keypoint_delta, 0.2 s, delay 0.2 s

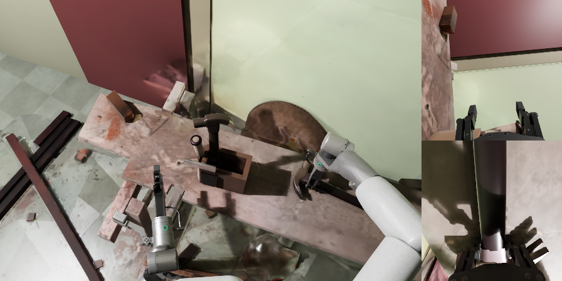R 352 1157 461, -4 100 0, -45 -2 -89, 36. L -150 1003 421, -13 -2 99, 1 -100 -1, 61. Camera 1171, 1 88 47, 100 -1 0

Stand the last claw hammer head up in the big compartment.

R476412509420488495457490558 L500500500499496500500505500
